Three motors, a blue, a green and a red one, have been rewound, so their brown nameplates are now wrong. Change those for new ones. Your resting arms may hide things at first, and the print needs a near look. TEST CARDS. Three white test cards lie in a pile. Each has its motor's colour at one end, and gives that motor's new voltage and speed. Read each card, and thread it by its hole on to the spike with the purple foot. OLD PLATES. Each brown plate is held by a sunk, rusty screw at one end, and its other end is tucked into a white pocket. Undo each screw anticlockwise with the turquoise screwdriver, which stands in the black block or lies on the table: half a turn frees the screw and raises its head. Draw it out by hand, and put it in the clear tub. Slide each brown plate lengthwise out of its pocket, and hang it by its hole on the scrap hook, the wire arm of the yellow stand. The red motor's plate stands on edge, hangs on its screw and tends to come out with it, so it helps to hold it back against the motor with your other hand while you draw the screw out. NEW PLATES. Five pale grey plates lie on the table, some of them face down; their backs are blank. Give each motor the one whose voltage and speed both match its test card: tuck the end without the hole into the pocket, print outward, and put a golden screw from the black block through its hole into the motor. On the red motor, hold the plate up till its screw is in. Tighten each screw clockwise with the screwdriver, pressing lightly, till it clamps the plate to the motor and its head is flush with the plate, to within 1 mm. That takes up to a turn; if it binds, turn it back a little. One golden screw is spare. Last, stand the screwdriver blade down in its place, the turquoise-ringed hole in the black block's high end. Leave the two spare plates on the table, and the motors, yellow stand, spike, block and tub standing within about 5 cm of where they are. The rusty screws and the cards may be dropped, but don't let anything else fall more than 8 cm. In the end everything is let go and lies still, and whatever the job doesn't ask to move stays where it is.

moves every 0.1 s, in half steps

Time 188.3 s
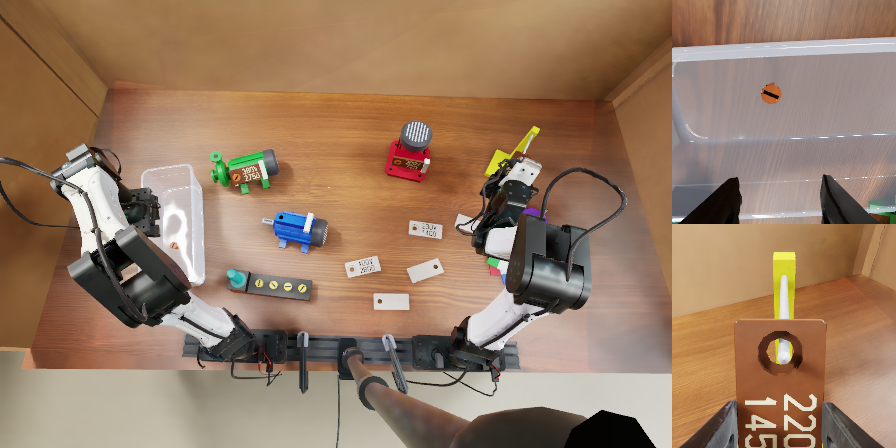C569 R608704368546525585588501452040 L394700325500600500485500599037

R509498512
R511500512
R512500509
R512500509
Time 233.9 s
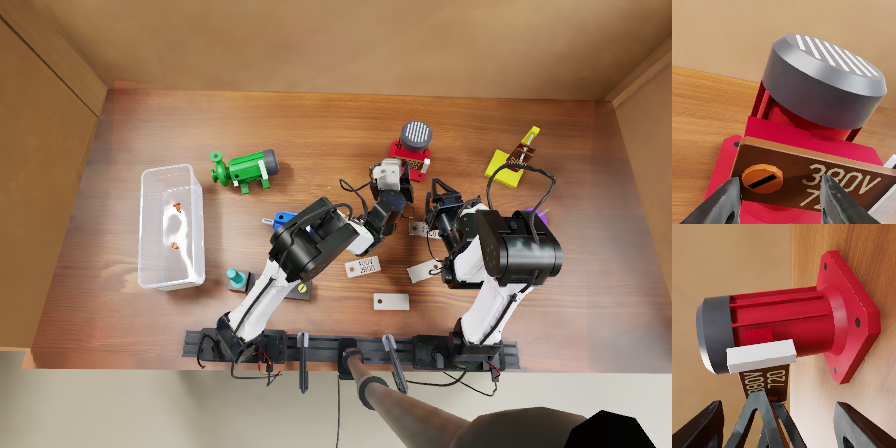C569 R558712359478519596497598480053 L539711376529513595591466477037

L490504508
L490504508
L490504508498498500495
L492502506500498500495
L496500504500500500490
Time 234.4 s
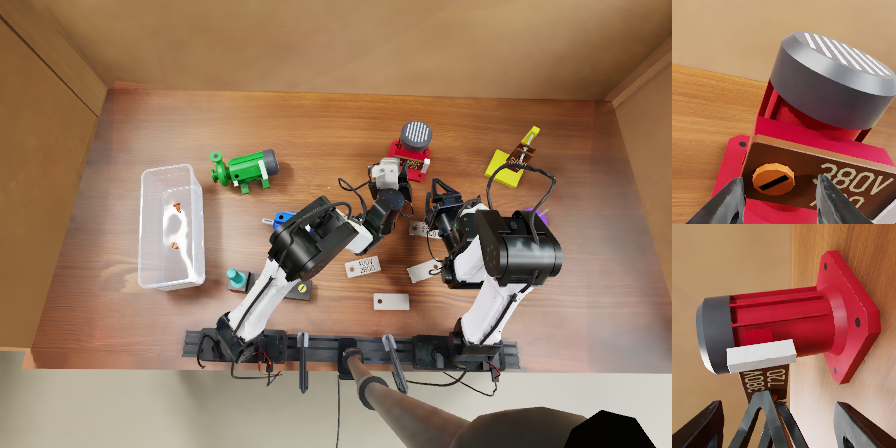C569 R558712359478519596497598480053 L538712377528514595592467478031

L498498502500500500490
L498498502500500500490
L498498502500500500490
L498498502500498500490
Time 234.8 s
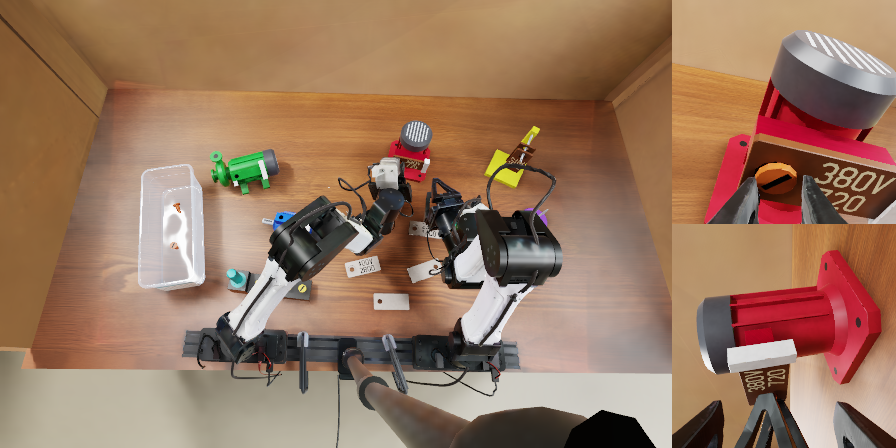C569 R558712359478519596497598480053 L538712377528514595592467478019

L500498500500500500490
L500496500500500500495
L500498502500500500495
L500496502500500500495
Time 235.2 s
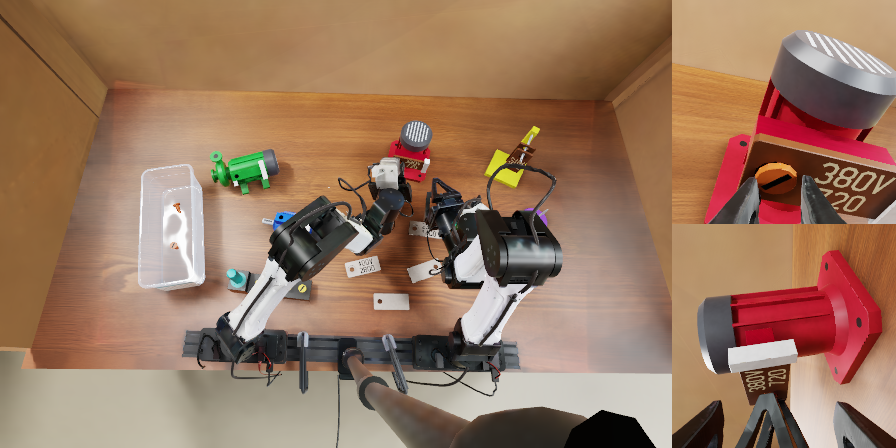C569 R558712359478519596497598480053 L538712377528514595592467478018

L500498500500500500505
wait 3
L500496500497500486500
L500496500495500472500
L500496500492500462500
L500498498490502454500
L498498498490502450500
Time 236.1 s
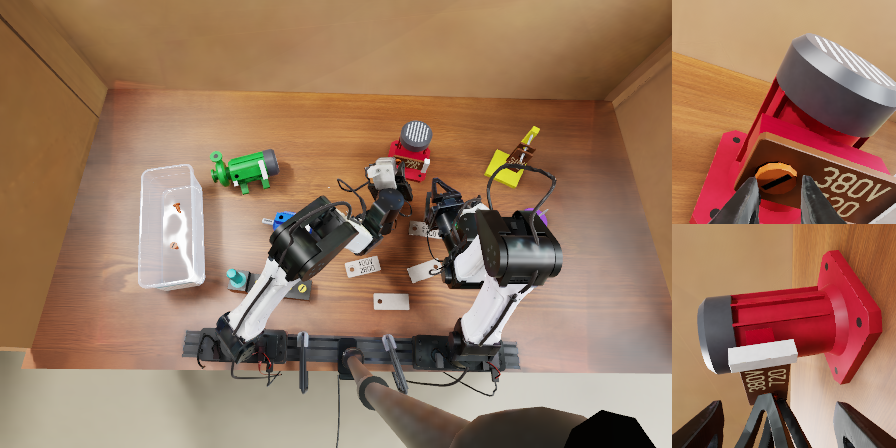C569 R558712359478519596497598480053 L538712377529514595586454480018

L498498498489502448500
L498498498489502448500
L498498498489502448500
L498498498487502449500
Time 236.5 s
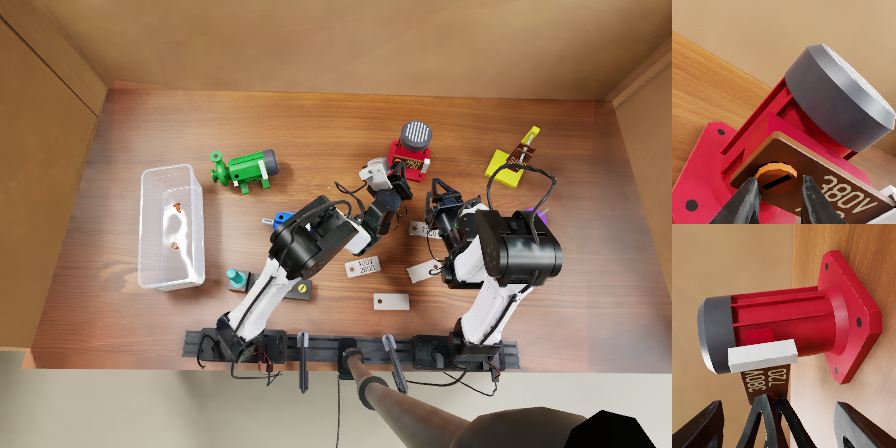C569 R558712359478519596497598480053 L538712377532512594574435483018

L498498498487502449500
L498498498487502449500
L496500498489502448500
R488500507 L496500498489502448500
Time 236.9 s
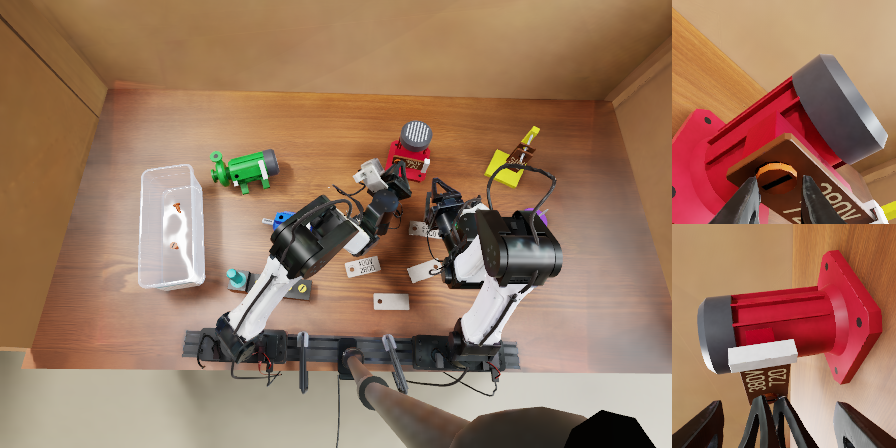C569 R558712359478519596497598480053 L538712376533510594560421487018

R479500511502502498500 L496500498487502449500
R471500517504502498500 L496500498487504449500
R477498525504506500500 L496500498487504449500
R481502531504510500500 L496500498487502449500
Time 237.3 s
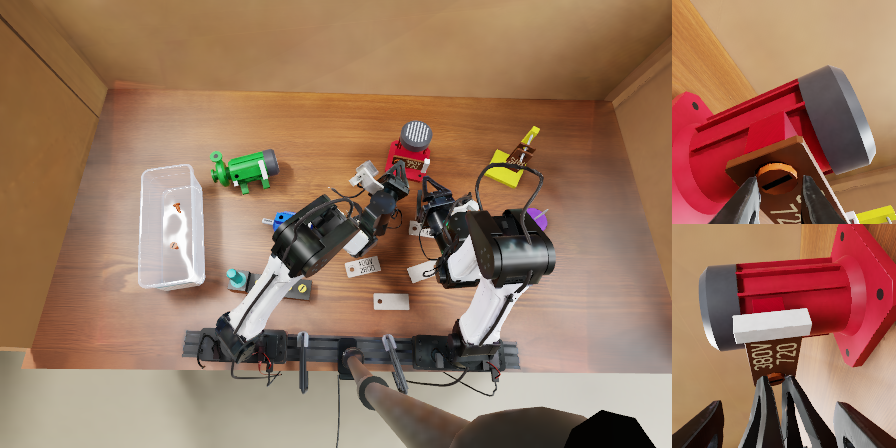C569 R551710360474516595498599483053 L538711376535506593538408492018

R483510531502510500500 L496500498488502451500
R495514524500510500500 L496502498490502462500
R503514526500510500500 L496502498490502462500
R507512530500510502500 L494502498490504458500
